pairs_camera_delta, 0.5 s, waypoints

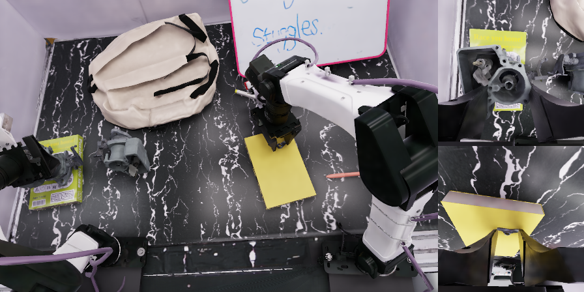R 160 -14 726, 9 36 93, 90 -43 8, 37. L -440 43 675, -3 -37 93, 97 -24 -7, 62. Camera 717, -8 -36 -93

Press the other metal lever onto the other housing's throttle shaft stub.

R: position x=-1 y=+2 z=+2 rotation rx=-0.6 ry=-0.4 rz=+0.2 grip=-37 | L: position x=-22 y=+4 z=+0 rotation rx=-1.5 ry=-7.3 rz=+0.9 grip=-41
